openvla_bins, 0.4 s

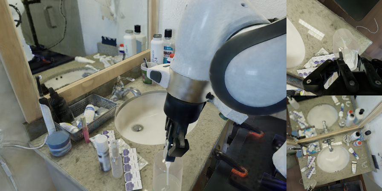R 64 135 467, -13 85 51, 0 51 -86, 30. Camera 503, -1 -86 -51

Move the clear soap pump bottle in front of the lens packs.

128 127 127 128 128 128 134
